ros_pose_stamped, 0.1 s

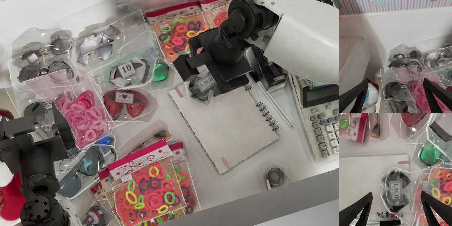R 452 -91 81, -8 33 -94, 98 21 -1, 79. L 452 254 145, 94 1 -34, -1 -100 -4, 89. Camera 163 75 982, 25 -8 -96, -29 -96 0
right_pose: {position: {x: 0.4518, y: -0.0914, z: 0.0809}, orientation: {x: -0.618, y: -0.767, z: -0.105, w: 0.138}}
right_gripper: {position: 0.0789}
left_pose: {position: {x: 0.4515, y: 0.2542, z: 0.1447}, orientation: {x: -0.818, y: 0.015, z: -0.575, w: 0.014}}
left_gripper: {position: 0.0891}

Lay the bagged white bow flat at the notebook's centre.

right_pose: {position: {x: 0.4704, y: -0.0566, z: 0.1183}, orientation: {x: -0.635, y: -0.753, z: -0.111, w: 0.131}}
right_gripper: {position: 0.0799}
left_pose: {position: {x: 0.4525, y: 0.2522, z: 0.1456}, orientation: {x: -0.818, y: 0.015, z: -0.575, w: 0.014}}
